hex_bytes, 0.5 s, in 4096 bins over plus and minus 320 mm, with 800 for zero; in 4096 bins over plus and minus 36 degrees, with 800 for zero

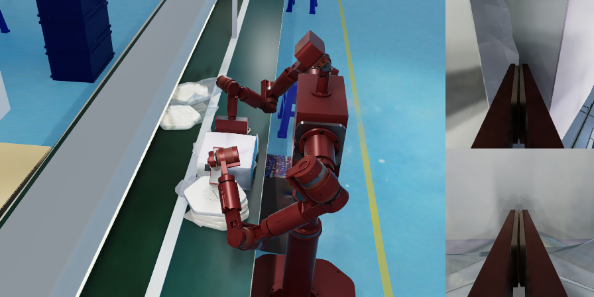R 37 1271 1871, -2 99 -11, 99 1 -13, 0. L -9 1201 1595, 9 71 70, 9 -71 70, 0. Camera 1300, 0 56 83, 100 0 0

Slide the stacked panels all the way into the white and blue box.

7DC7FD801800800800FFF8027FD7FE800800800FFF
